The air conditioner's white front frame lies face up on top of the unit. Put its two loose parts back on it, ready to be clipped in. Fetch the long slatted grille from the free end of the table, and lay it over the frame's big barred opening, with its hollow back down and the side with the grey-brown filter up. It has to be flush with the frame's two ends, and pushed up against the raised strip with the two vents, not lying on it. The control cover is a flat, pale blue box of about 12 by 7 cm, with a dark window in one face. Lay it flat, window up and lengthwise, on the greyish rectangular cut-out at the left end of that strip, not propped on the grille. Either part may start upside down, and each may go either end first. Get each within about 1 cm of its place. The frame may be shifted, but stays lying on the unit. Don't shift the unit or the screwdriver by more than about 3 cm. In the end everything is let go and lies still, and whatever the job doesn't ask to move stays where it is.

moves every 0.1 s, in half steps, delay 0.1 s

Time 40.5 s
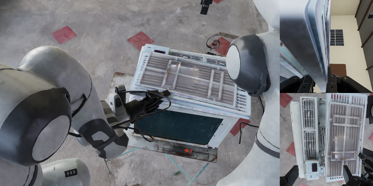C557 R554636426493597475480474405088e569588327 L525688371584504553503400502023e447574293

L501508508
L502496504
L502492504
L502492504
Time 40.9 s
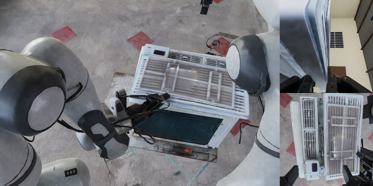C557 R554636426493597475480474405088e569588327 L525691371583503555503400502023e444576302

L502494502
L502494502
L500496502
L500496502
hold
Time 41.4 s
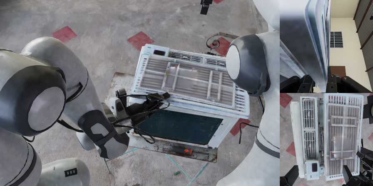C557 R554636426493597475480474405088e569588327 L525691371584503555502400501023e444575302

hold
hold
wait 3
L498510496
L497522494500498500490
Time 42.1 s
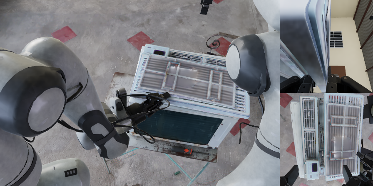C557 R554636426493597475480474405088e569588327 L525690371584502555502400501023e443576302

L497532494
L500532500
L500524504
L500518502
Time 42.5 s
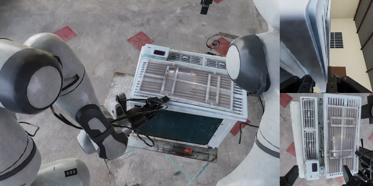C557 R554636426493597475480474405088e569588327 L525696371583503556502400501023e439579311

L502512500
L502508500
L502504502
hold
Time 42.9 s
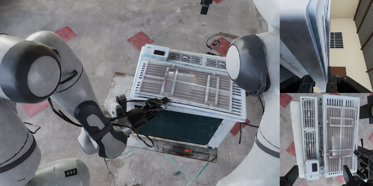C557 R554636426493597475480474405088e569588327 L525698371583502556502400501023e437581316

hold
hold
L502502498500500500518
L502502498500500500518
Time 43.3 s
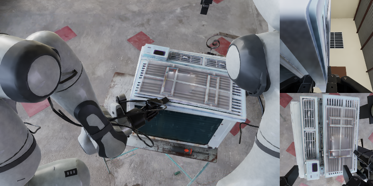C557 R554636426493597475480474405088e569588327 L525698371583502556502400501023e437581316

L500502498500500500518
L498504498498500502510
L498504496
L497500494498502502500
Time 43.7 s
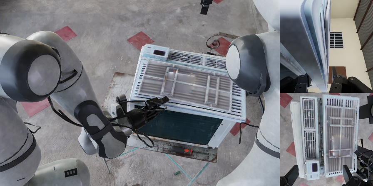C557 R554636426493597475480474405088e569588327 L525699371583502555502400501041e437581316

L496498480496506504500
L493498468495510508500
L490498459493512511500
L490498455491512511500
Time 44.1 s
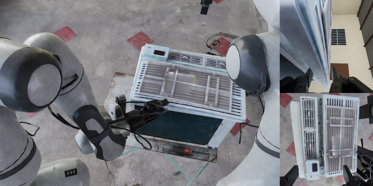C557 R554636426493597475480474405088e569588327 L524698366586507551506400503041e440578309

L493498464493510509500
L494498474495506506500
L511500487495506506500
L527502490495508508500
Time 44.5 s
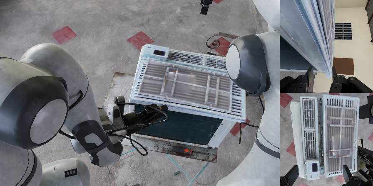C557 R554636426493597475480474405088e569588327 L523698360588514545512401507041e446574296

L547500492493512511500
L553502491491512513500
L555502489491512513460
L555502489491512513460
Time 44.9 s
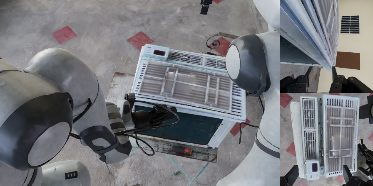C557 R554636426493597475480474405088e569588327 L532698357590523537520403511039e449574291

L543502492491510511463
L534502495493508511472
L522504496497506506481
L516504495496504504490
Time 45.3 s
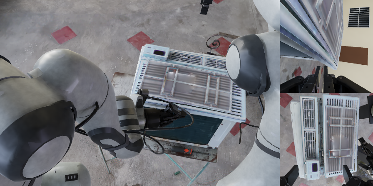C557 R554636426493597475480474405088e569588327 L541698356591531529528405513006e451574290

L507504507
L504504518
L504504526
L504506528
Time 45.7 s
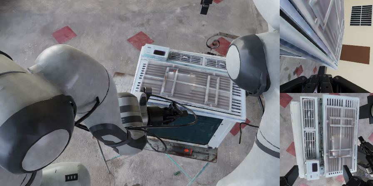C557 R554636426493597475480474405088e569588327 L543698358591532528529405514000e450574292

L504504526
L504502526
L502504524
L502504522
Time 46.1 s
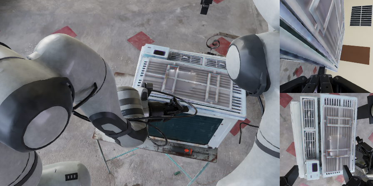C557 R554636426493597475480474405088e569588327 L544699363591532527529405514000e448575299

L502504518
L501502514
L499502510
L499502506
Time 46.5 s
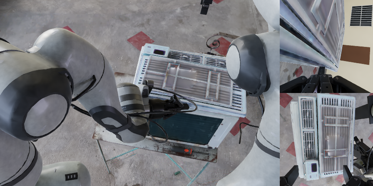C557 R554636426493597475480474405088e569588327 L545699365591532527529405514000e447576303

L498502504
hold
hold
hold
hold
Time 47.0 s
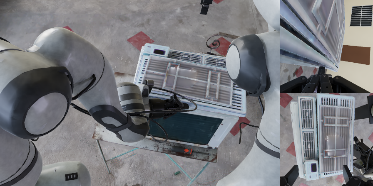C557 R554636426493597475480474405088e569588327 L545699366591532527529405514000e447576302

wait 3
L495492488
L492486475
L483468463
L481458462
L474444472
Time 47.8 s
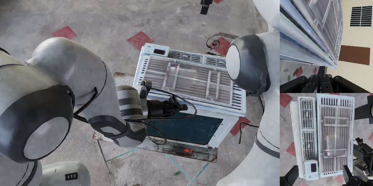C557 R554636426493597475480474405088e569588327 L542695362590532528529405514000e450574291

L472438474
L470436480500502498540
L470440482500502498540
L475450488498502500540
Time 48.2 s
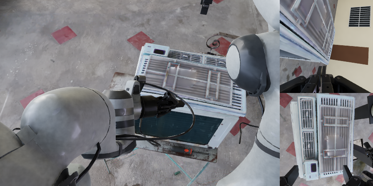C557 R554636426493597475480474405088e569588327 L536683359590532529529405514008e455575264

L479456492498502500540
L491476491498502500540
L495496492498502500540
L499504494498502500540
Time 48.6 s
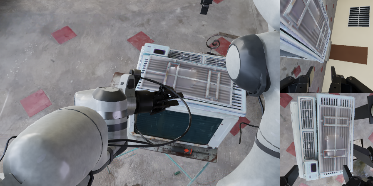C557 R554636426493597475480474405088e569588327 L533676359590532528529405514042e454578252

L500500496500502500540
L502500496500502500534
L501500494500500500525
L500500496500500500517
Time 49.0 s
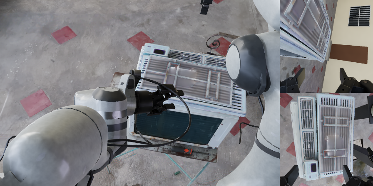C557 R554636426493597475480474405088e569588327 L533676358591532528529405514076e454577252

L500500496500500500508e496498500
hold
hold
hold
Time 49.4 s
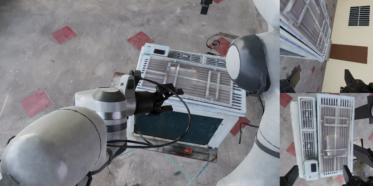C557 R554636426493597475480474405088e569588327 L533676358591532528529405514089e453577252

hold
hold
hold
hold
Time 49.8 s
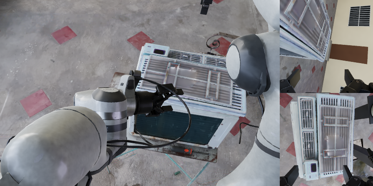C557 R554636426493597475480474405088e569588327 L533676358591532528529405514089e453577252

hold
hold
hold
hold
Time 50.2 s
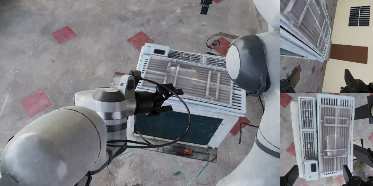C557 R554636426493597475480474405088e569588327 L533676358591532528529405514089e453577252

hold
hold
hold
hold
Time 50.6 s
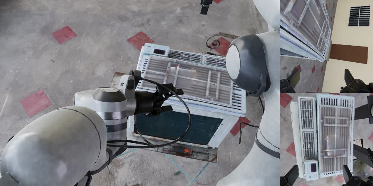C557 R554636426493597475480474405088e569588327 L533676358591532528529405514089e453577252

done
